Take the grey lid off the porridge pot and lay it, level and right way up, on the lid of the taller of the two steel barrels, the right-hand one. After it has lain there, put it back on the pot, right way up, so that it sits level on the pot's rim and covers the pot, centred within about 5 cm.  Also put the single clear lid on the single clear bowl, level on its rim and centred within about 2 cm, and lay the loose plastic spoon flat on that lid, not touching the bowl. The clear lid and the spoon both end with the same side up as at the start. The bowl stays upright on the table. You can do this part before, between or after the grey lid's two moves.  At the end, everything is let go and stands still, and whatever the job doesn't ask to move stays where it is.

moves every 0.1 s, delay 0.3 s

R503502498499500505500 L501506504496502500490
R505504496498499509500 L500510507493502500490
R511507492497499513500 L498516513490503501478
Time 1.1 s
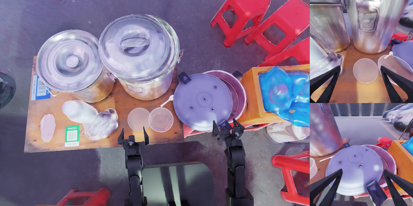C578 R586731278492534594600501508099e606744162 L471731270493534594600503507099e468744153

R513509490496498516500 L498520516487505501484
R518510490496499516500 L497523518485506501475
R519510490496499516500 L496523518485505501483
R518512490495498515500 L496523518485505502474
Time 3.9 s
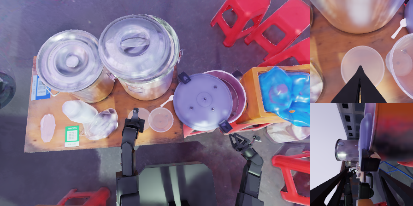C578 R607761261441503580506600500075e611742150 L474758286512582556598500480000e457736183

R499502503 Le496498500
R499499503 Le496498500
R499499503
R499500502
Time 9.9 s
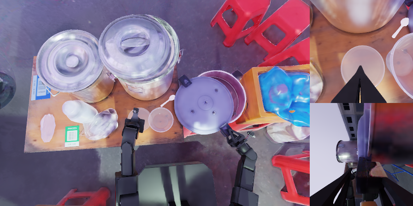C578 R602763268441500581500600500057e607744157 L474758286512582556598500480000e456735183

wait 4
R495500504
R492500507
R489500508
R488499508
R489498508
R487500508
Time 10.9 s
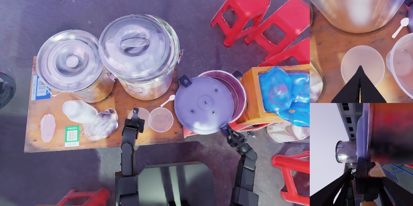C578 R602763268441501581501600500057e607744157 L474758286512582556598500480000e456735183

R486500508
R484500508
R483501508
R485501506
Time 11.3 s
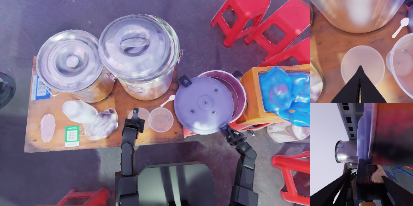C578 R601762270441501581502600500057e607744158 L474758286512582556598500480000e456735183

R488501504
R491501503
R491501503
R491501503
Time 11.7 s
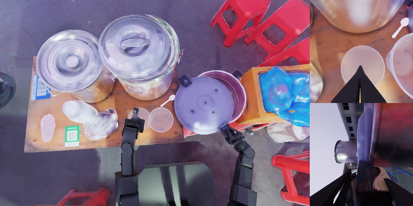C578 R599762271441501581502600500057e606744160 L474758286512582556598500480000e456735183

R490501503
R492501503
R495500502
hold
hold
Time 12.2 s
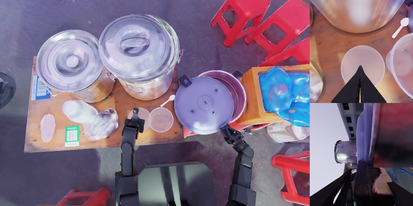C578 R597763272441500581500600500057e605744160 L474758286512582556598500480000e456735183

R499500500500499500460
R499499500500499500460
R500499501500500500460
R501499500501500500472
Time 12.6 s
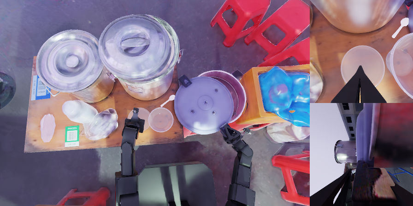C578 R597763272441500581500600500042e605744160 L474758286512582556598500480000e456735183

R501499500501500500472
R501499500500500500472
R501498500
hold
